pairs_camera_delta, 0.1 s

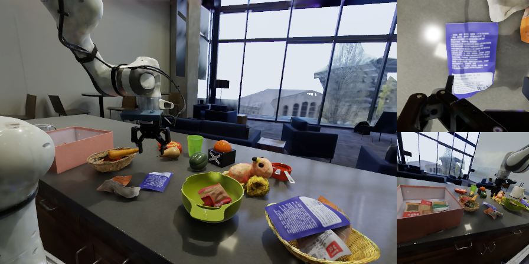R -180 84 742, -1 98 22, -99 -4 16, 85. Camera 382, 4 -97 -23

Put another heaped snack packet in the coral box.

position x=+10 y=+22 z=+10 rotation rx=+0.7 ry=-1.8 rz=+1.3 grip=-1
